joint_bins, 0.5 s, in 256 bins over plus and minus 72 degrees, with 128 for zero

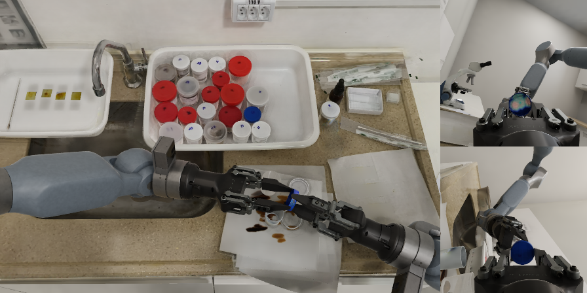R joints -134 -18 47 111 -40 15 67, 338 -127 152, 37 92 15, 3 -17 98, 38. L joints 157 56 -84 -90 -106 -30 60, 345 -114 153, -25 -95 17, -89 30 33, 39. Camera 121 6 836, 43 -1 -90, -1 -100 0

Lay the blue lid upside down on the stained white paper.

129 137 129 125 121 135 129 133 128 127 128 129 128 128 130 67
